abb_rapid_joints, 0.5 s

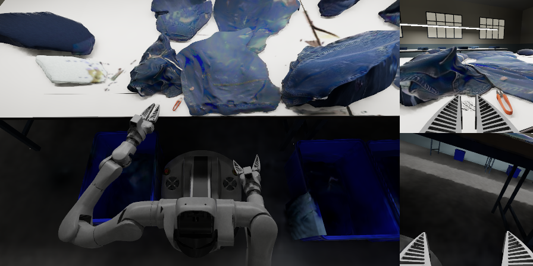R joints -156 6 5 -167 -19 -25 18, 353 -257 -163, 91 1 -41, 13 -95 27, 119. L joints 121 62 -37 -142 -75 21 13, 568 232 46, 94 -34 -11, -34 -94 -1, 22. Camera -154 -37 990, 51 3 -86, 1 -100 -3
T_ROB_R: MoveAbsJ [-156.0,6.5,5.5,-166.9,-19.4,-24.8,17.9], vmax, fine, tool0;
T_ROB_R: g_MoveTo 119.3;
T_ROB_L: MoveAbsJ [121.1,62.5,-37.0,-141.6,-74.7,20.9,13.2], vmax, fine, tool0;
T_ROB_L: g_MoveTo 22.1;

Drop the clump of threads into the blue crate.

T_ROB_R: g_MoveTo 119.1;
T_ROB_L: MoveAbsJ [121.7,61.5,-40.1,-143.0,-76.6,22.9,13.0], vmax, fine, tool0;
T_ROB_L: g_MoveTo 19.7;
